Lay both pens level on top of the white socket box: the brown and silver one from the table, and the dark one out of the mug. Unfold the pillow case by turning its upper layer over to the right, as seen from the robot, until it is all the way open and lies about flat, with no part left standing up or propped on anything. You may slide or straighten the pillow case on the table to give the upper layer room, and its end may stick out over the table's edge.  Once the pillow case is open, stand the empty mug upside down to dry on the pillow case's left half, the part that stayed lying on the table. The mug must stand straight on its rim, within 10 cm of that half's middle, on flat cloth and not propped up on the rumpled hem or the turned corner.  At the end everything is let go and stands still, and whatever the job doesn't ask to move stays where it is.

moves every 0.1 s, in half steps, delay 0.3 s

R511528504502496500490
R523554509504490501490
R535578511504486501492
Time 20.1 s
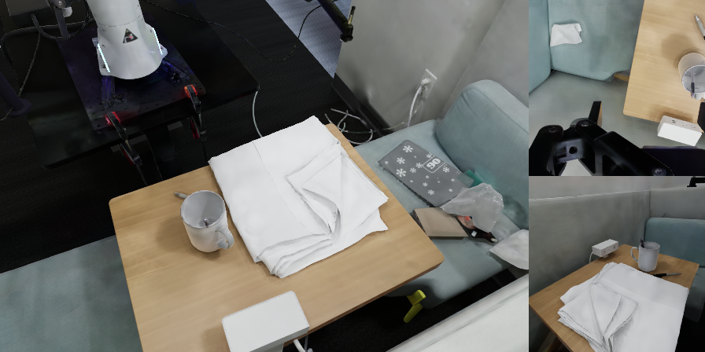C552 R425564354493597476584519552088e400482484

R529564506502486500500
R529568506502486500490
R529570506502484500490
R535580507502482500493
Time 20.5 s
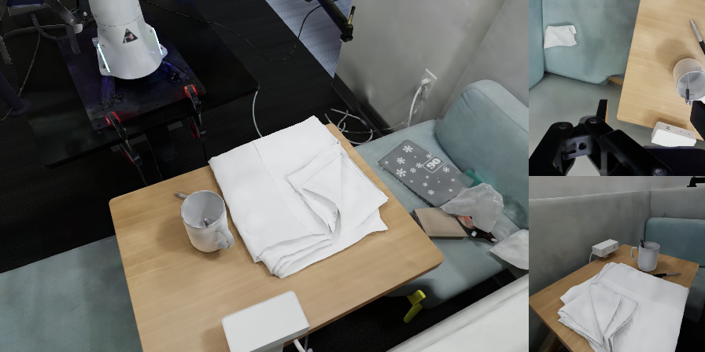C552 R428571356493597478582518554078e400482482

R527562505502484502500
R527564505502484502491
R530568504502482502491
R535580507502480500493
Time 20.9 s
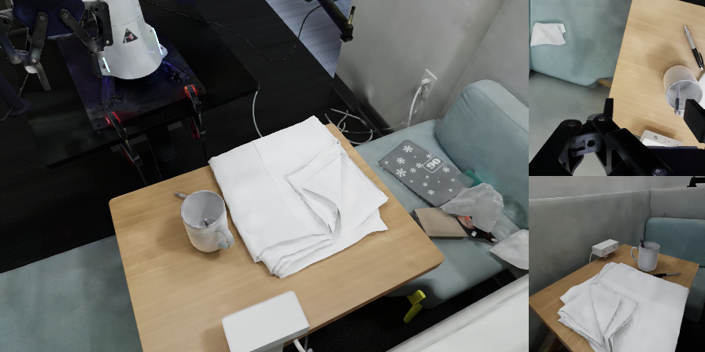C552 R432582358494598480578517560068e401480478

R528562503502484500500
R528566503502484500494
R528570503502484502494
R534580505502482502495
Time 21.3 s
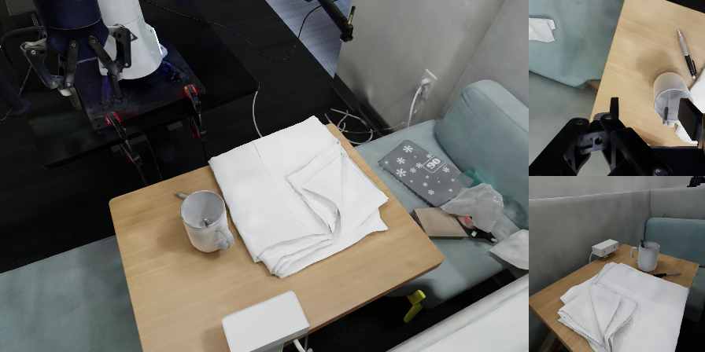C552 R436592359495598482574516565059e402478472

R526564503502484500500
R528568503504484501495
R530572504504482501495
R536582505504482501500
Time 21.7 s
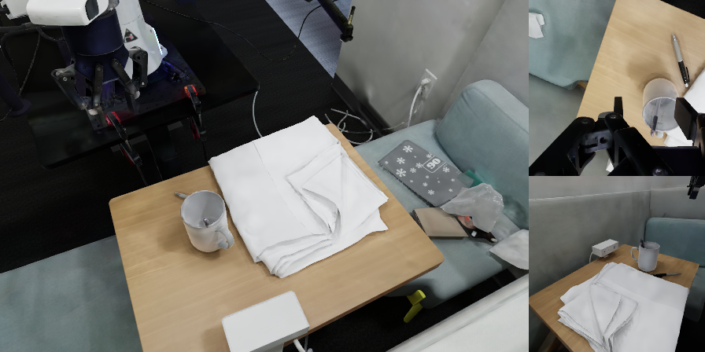C552 R441602361496598483570515570052e405477464

R528564503502486500500
R528570503502484500500
R530574504502484500500
R535582507504482501500
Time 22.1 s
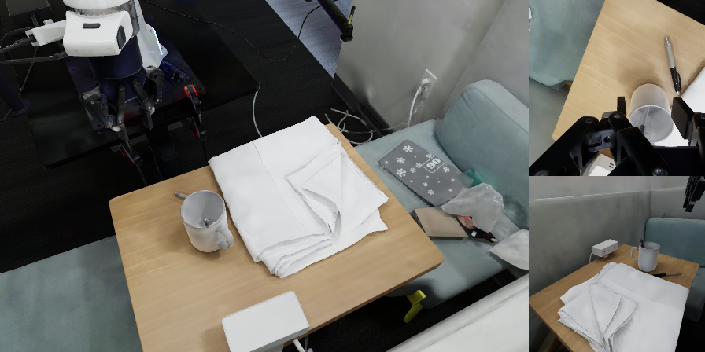C552 R445612363496599485565514575047e410476455

R528566503502484502500
R532570504504484503500
R535574501502484500500
R541582500504482501500
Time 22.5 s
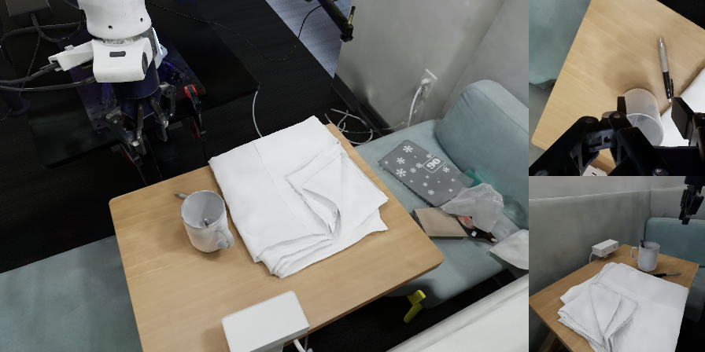C552 R449623365497599487560512579047e416477445

R534564494502484500500
R534570494502484502500
R538576493502484500500
R540580496504484501500
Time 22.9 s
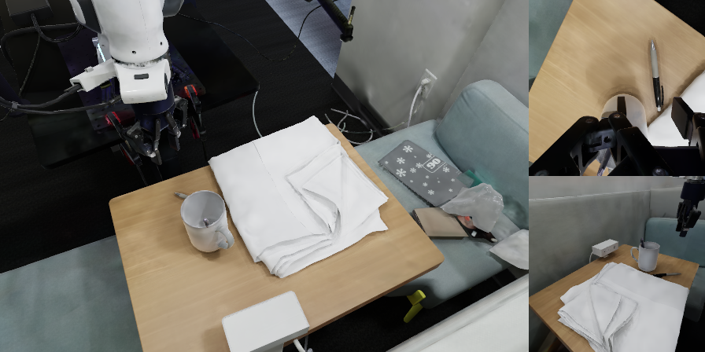C552 R452633367497599489554511583047e422479435

R536568495502486500500
R532564494502486500500
R528554491502488500500
R526548493500490500500
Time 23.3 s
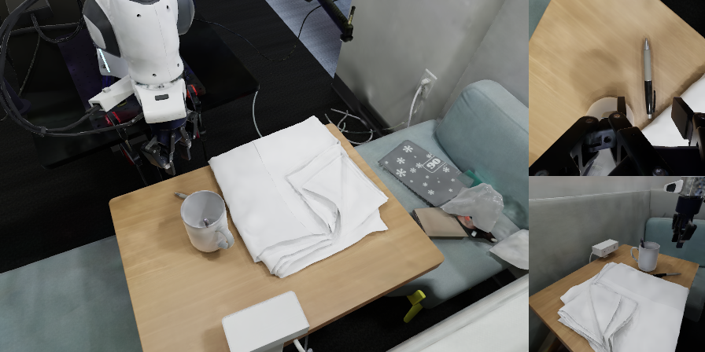C552 R456643369497600491548509587047e430483425

R524542491500490500500
R522534492500490500500
R518528491500492500500
R518524489498492500500
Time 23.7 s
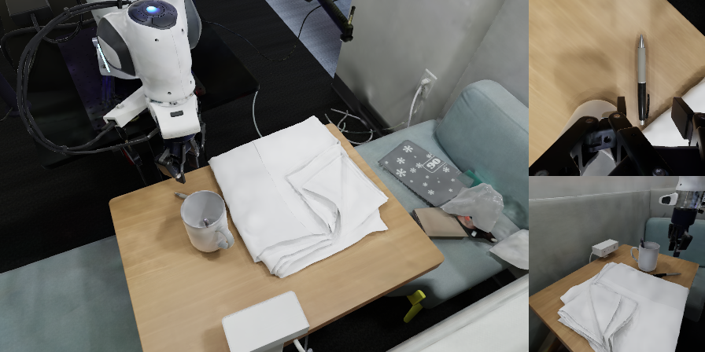C552 R459651370497600493544508589047e435488418

R518522491498492500500
R518520491498494500500
R514520491
R510514490
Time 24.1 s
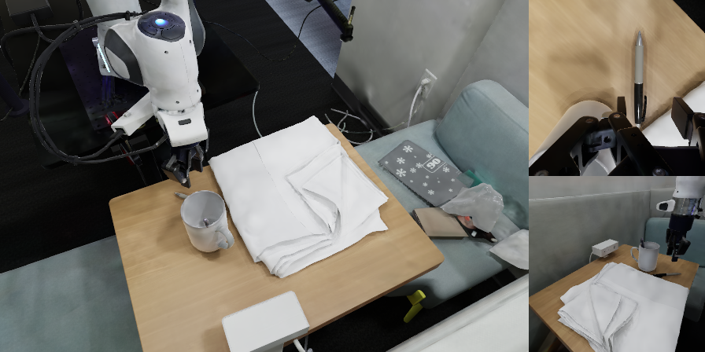C552 R461655370496600494542507591047e439491414

R508510489
R506504489
R507502487
R505500487
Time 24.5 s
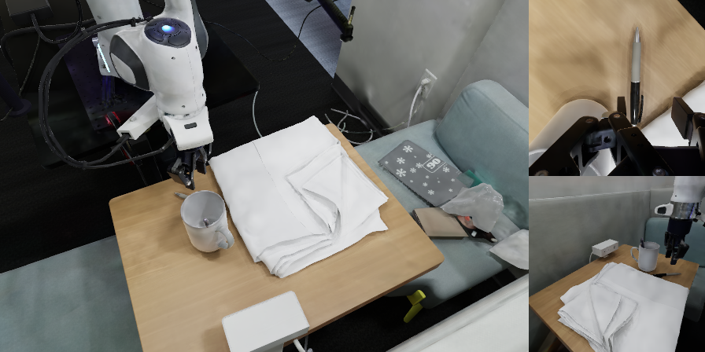C552 R463658371496600494540507591047e441493412

R504500489
R504500491
R503500495
hold
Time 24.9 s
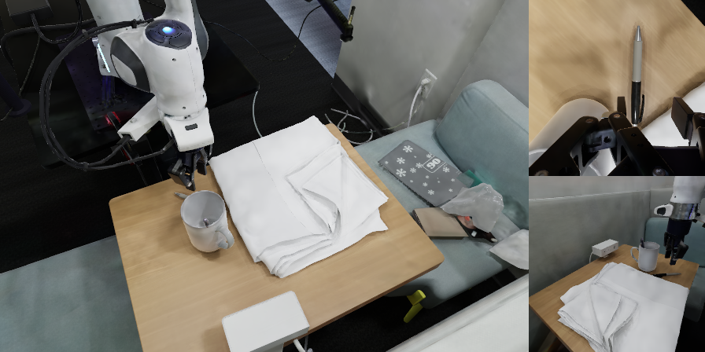C552 R463658370496600494540507592047e441494412

hold
hold
hold
hold
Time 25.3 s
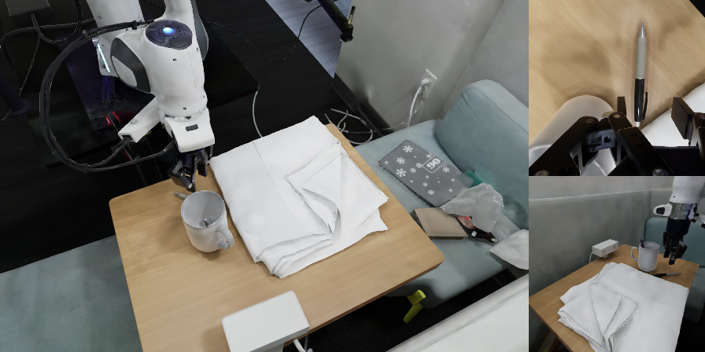C552 R463658369497600493539508592047e442494412

R493530503500498500489
R487554506500498500489
R487558506502500500492
R487564506502500500493
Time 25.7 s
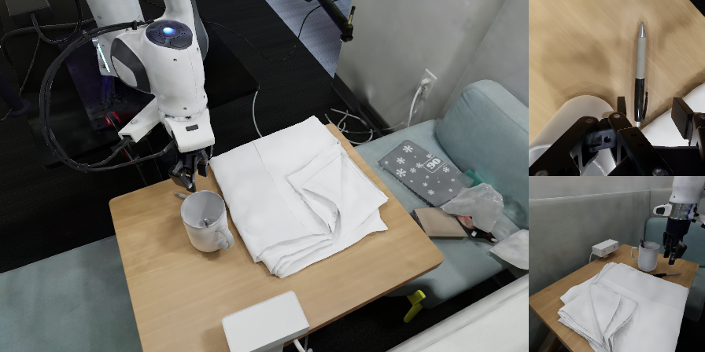C552 R463658369497600493540508592046e442494411

R490562500500500500493
R490556498500500500493
R492550498
R496534499
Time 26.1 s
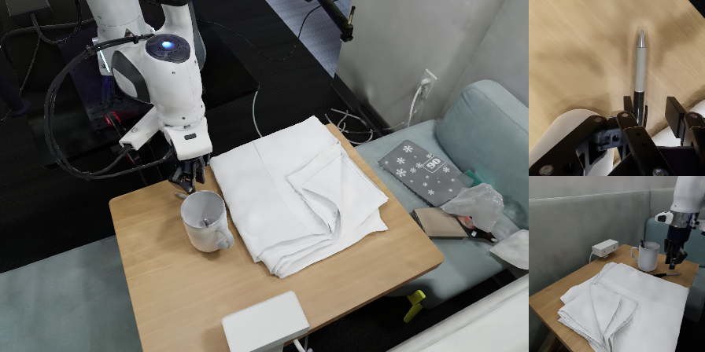C552 R461665370497600493539507592034e446500407

R499528496
R501522496
R501518496
R501518496
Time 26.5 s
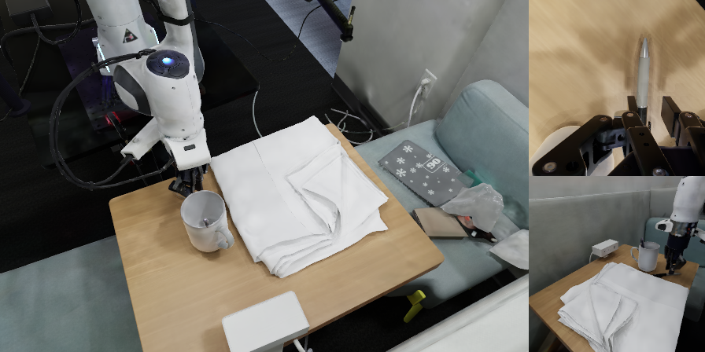C552 R460672371497600494539507592029e449506403

R500518498
R500516498
R500514498
R500514498
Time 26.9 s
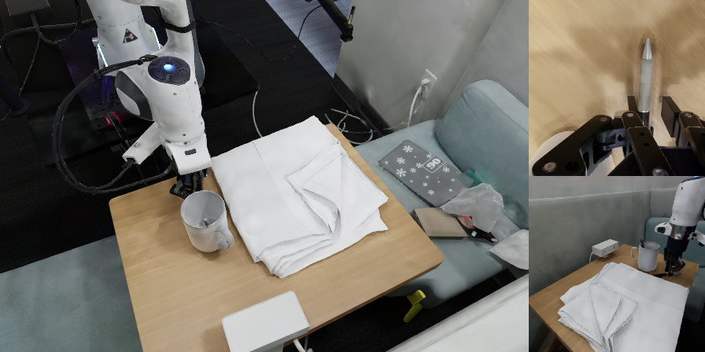C552 R460675370497600494539507592029e450508401

R500512498
R500508498
R500506498
hold
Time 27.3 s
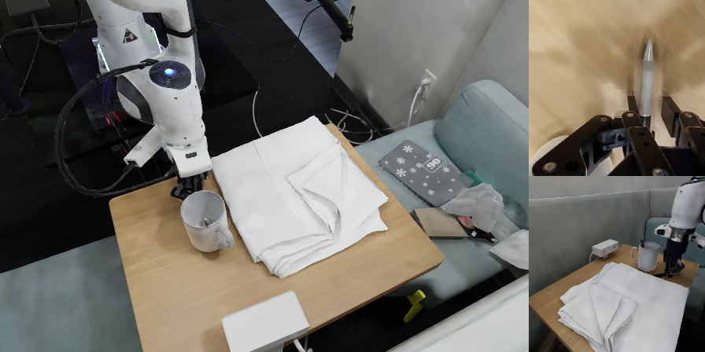C552 R460677370497600494539507592029e451510400

hold
R500504500
R500508500
R500510500
R500512500
R500512500
R500512500
R500512500
R500512500
R500512500
R500512500
R500512500
R500512500
R500508500
R500502500
R500502500500502500471
R500502500500502500471
R500502500500502500474
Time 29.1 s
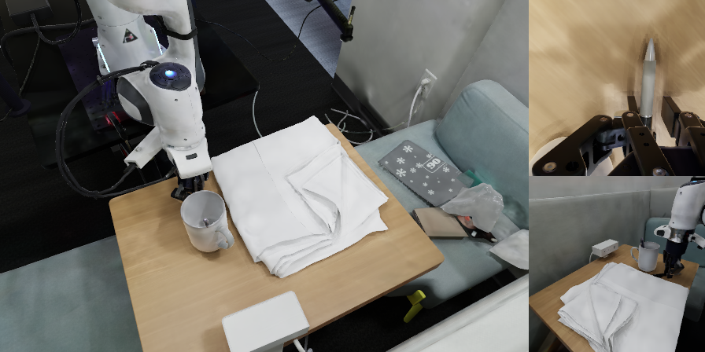C552 R460677370497600493539507592029e452511400

R498502502500500500483
R498502502500500500489
R498502502500500500489
R498502502500500500489
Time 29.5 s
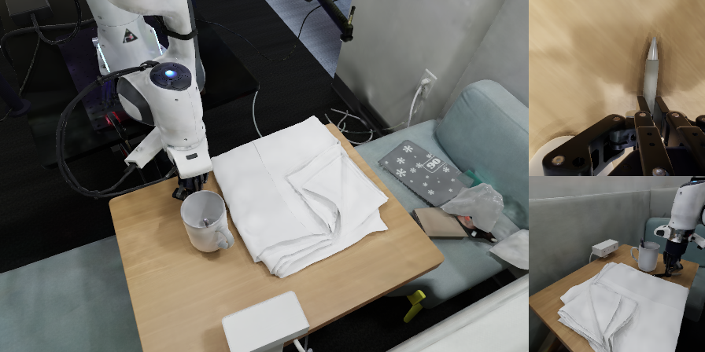C552 R460677370497600493539507592011e452511400

hold
hold
hold
hold
R499456506502496500490
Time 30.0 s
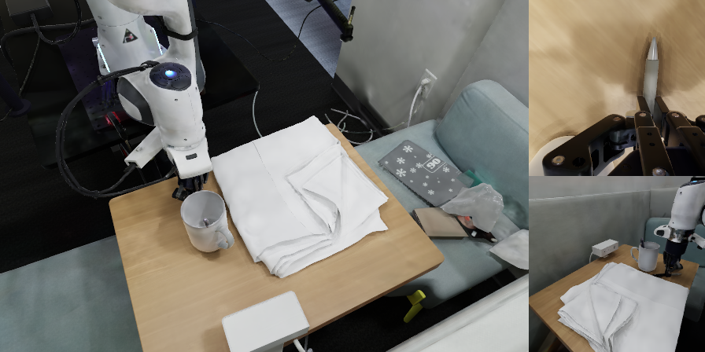C552 R460677370497600493540508591011e452511400

R500410508502494500490
R502364513502492500490
R500328518502488500490
R496352522502490500490
R489344524502488500490
R485342526502488502490
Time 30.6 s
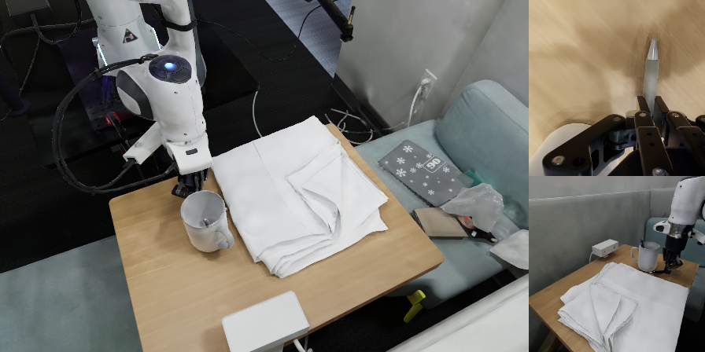C552 R461671369497600492539508592011e449505403

R495336505502482502490
R501328484502476502490
R508358461500472502490
R513392445500470502490
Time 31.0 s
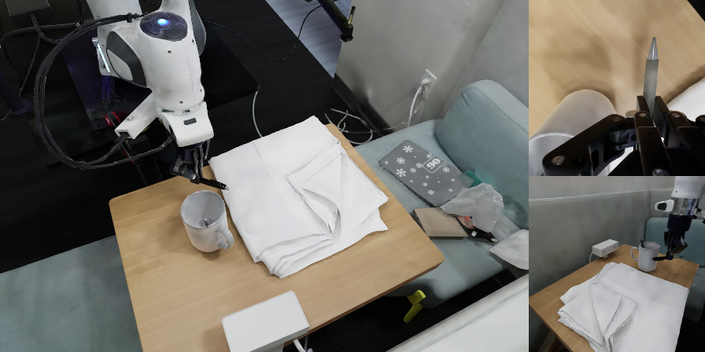C552 R464652369498600493536507593011e437490415

R517426434501472504490
R510456451503478505490
R515474444503480505490
R519486434504478503490
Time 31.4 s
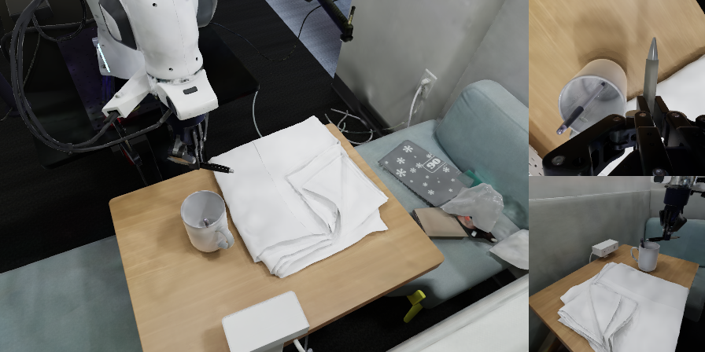C552 R467634362500600492525508597011e429482428

R526490420504474503490
R519494434504480503490
R522496429504480503490
R527496426504478503490
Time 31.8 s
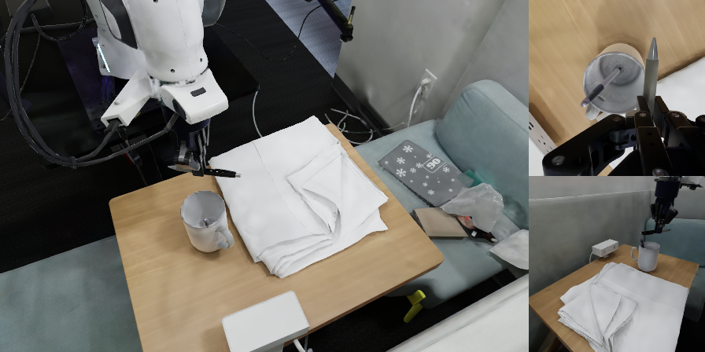C552 R471630354500600491516509598011e429482427

R531492414504474503490
R524492431504480503490
R525494427504480503490
R527498424504478503490
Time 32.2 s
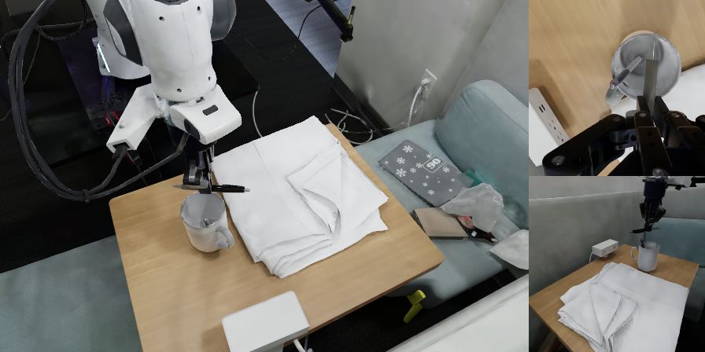C552 R475630343501600491506509599011e432486421

R532498412504476503490
R524496431504482503490
R525502427504482503490
R525508423504480503490
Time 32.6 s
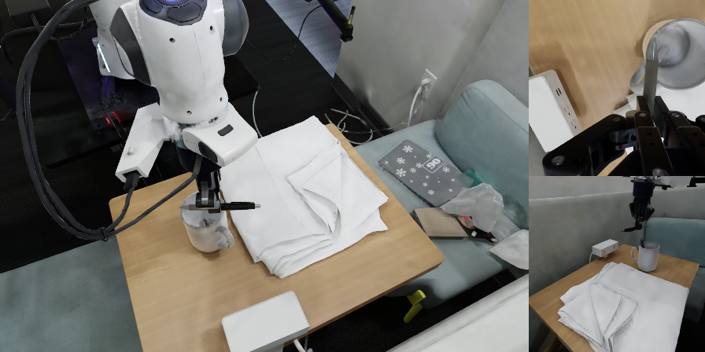C552 R480630333501600491497509600011e434490414

R532510412504476503490
R522508429504482503490
R523514427504482503490
R523520423504482503490
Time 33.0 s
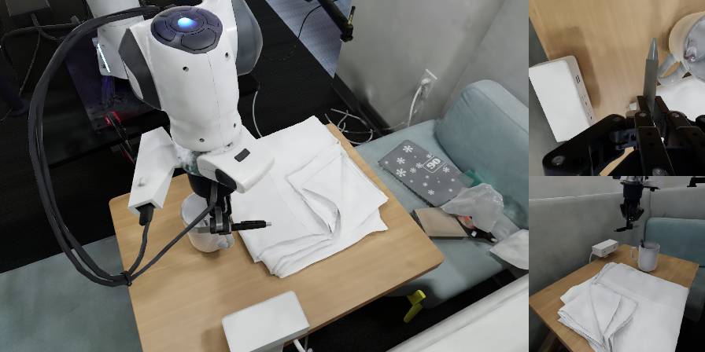C552 R484632323502600491489509599011e437495408

R529526414504480503490
R520518431502484502490
R521524427502484502490
R521530425502482502490
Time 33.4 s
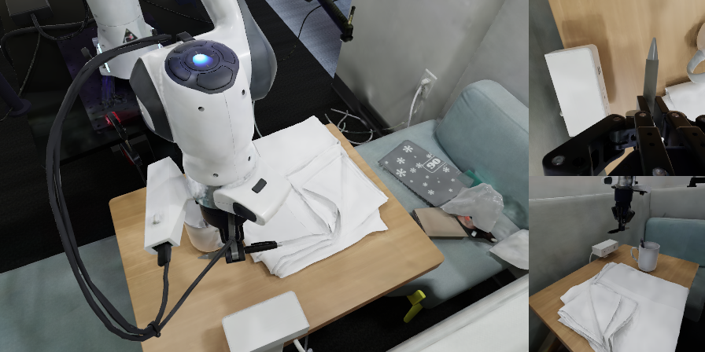C552 R489636314502600492482508598011e440502401

R525534415502480502490
R518524430502484502490
R519528426502486502490
R516528428501486504490
